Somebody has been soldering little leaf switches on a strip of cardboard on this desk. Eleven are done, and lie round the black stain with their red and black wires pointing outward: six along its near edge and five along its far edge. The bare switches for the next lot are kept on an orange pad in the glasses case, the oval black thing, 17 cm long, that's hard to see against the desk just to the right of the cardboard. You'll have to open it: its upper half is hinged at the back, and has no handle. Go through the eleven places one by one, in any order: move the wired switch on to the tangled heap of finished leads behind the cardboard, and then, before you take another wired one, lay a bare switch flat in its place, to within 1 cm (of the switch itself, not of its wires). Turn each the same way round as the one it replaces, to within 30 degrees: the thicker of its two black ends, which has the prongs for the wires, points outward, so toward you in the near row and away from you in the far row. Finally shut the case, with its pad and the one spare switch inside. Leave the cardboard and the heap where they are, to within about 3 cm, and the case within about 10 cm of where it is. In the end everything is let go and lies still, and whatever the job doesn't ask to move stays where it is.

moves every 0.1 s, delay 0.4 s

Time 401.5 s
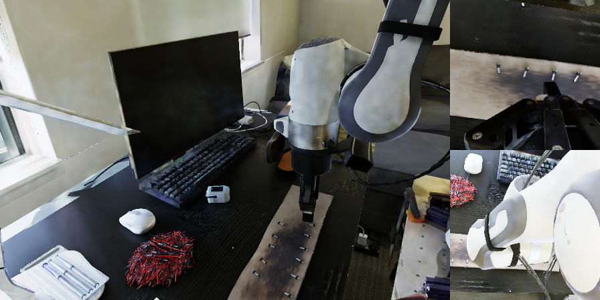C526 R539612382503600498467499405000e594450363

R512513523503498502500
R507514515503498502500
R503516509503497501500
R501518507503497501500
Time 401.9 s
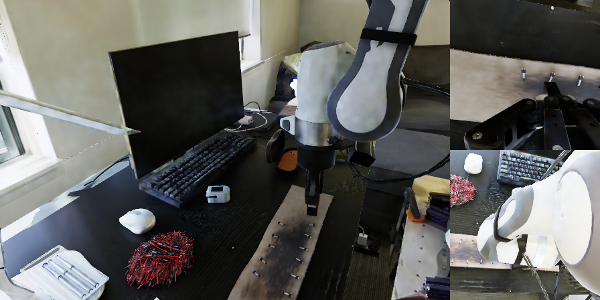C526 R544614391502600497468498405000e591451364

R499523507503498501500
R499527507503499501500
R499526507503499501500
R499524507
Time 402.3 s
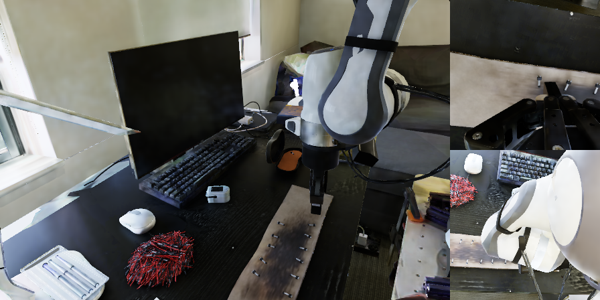C526 R546617393501600497470498405000e587453366

R498518506
R497513506
R497509505
R497507505
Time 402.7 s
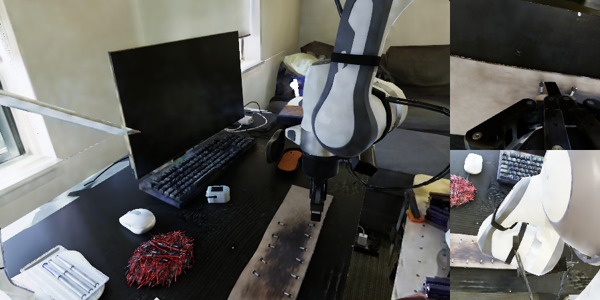C526 R546623394502600498471499404000e581456369

R498505504
R498504504
R498503504
R498503504
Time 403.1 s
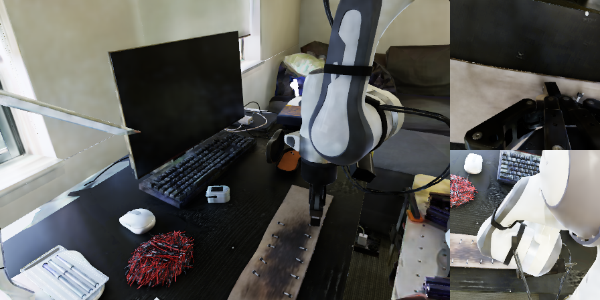C526 R546625394502600498471499404000e577458372

R498503504
R499503503
R500498502
R500493502
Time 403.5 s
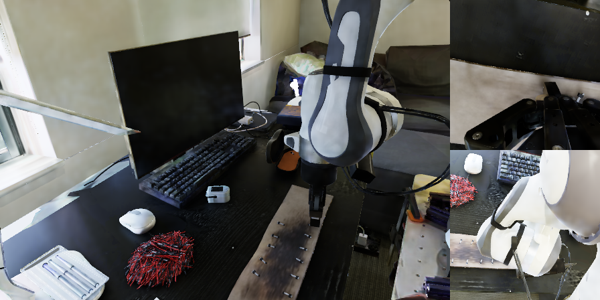C526 R546626394502600499471499404000e577458373

R500486501500500500517
R500479501500500500517
R499468500500500500514
R498459497499500500505
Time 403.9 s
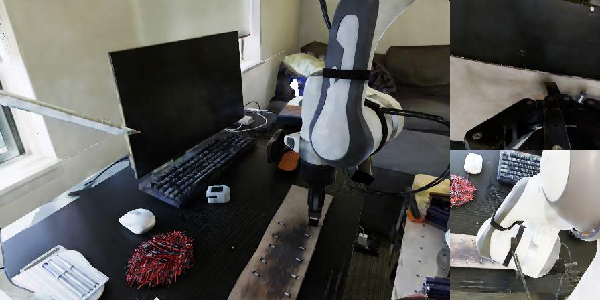C526 R545626395501600500471500404000e576459373

R497453493
R499450488497502500500
R503461484496502500500
R507473485496503500500
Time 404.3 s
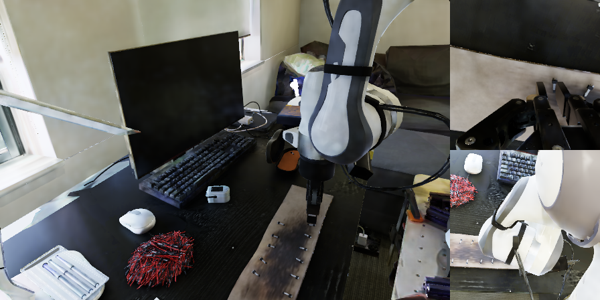C526 R544622399501600503472503404017e580456370

R508485485497502500500
R509492486498502499500
R508495488498502498500
R507496489498502498500
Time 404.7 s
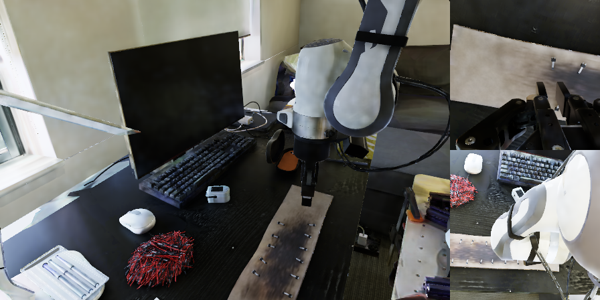C526 R541611399500600502473502404017e592451366

R505495491
R503495494
R502497497
R501498499
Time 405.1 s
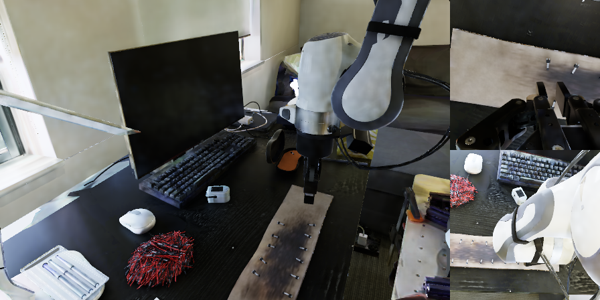C526 R543611397501600501472501404017e596450366

hold
hold
R499502502
R499502502
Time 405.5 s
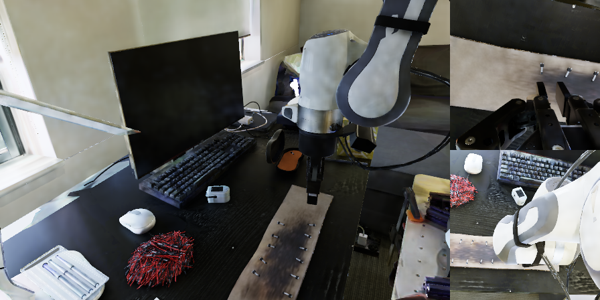C526 R544609395501600500471500404017e599449366

R499502502
R499502502
R499502502
R499502502
R499502502
R497501506e495501501
R490498520502500500500e490502502
R480495539503501499500e483504505
R471491562504501498500e475507509
R466489584504501497500e467511516
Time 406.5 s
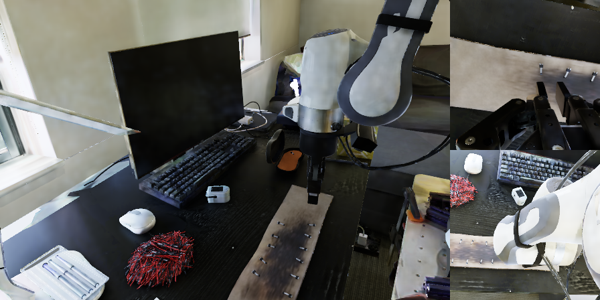C526 R544609395501600500471500404017e599449366

R463488601504501496500e462515524
R463489610502502496500e459520534
R465491613500502496500e459524543
R469494612498501497500e463528551
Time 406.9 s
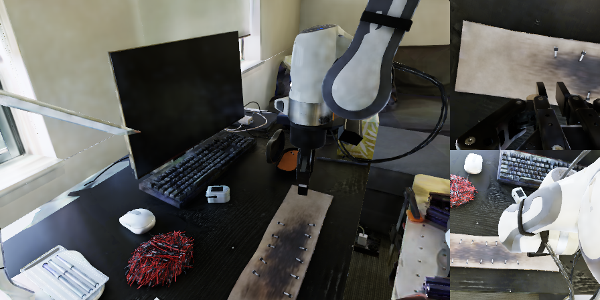C526 R537606408501600503468503405017e595451368

R474496609496501499500e469531556
R479498602495501501500e477533558
R484499592494501502500e485533557
R488500579494501503500e492531552
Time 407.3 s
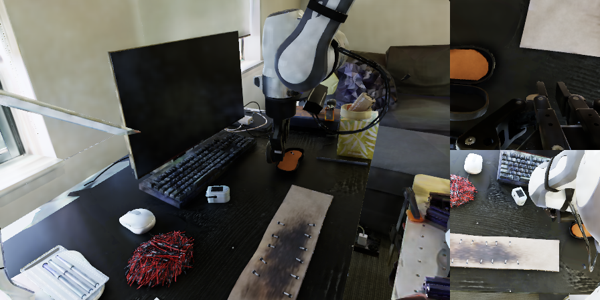C526 R529600442504600507465508407017e588455377

R490501562494500504500e496527544
R490502542495500504500e498521532
R489503522496499503500e498514521
R488503508497498502500
